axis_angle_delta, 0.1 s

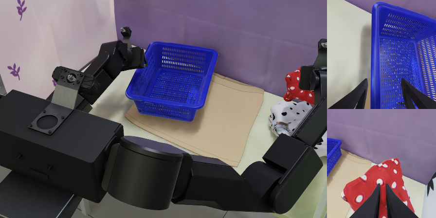R 740 -426 272, 83 28 -49, 32 -95 0, 9. L 741 137 139, 68 -17 -72, 14 -93 34, 53. Base. Camera -347 -442 1027, 68 30 -66, 41 -91 0

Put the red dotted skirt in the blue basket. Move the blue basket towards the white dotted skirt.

right position: 0.0 0.0 0.0; rotation: 0.19 -0.73 0.65 0.1; gripper: 0.0
left position: 0.8 0.4 -2.0; rotation: 0.89 0.02 0.45 1.1; gripper: 5.4
